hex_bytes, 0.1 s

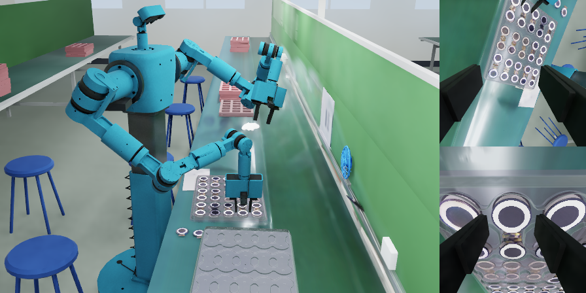R 92 859 1636, 0 98 21, -100 0 2, 47. L 185 576 1921, -25 92 -30, -90 -34 -29, 58. Camera 900, 0 34 94, 100 0 0

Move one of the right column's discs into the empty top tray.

8117FE7FB8008008005D280080080080080080032D
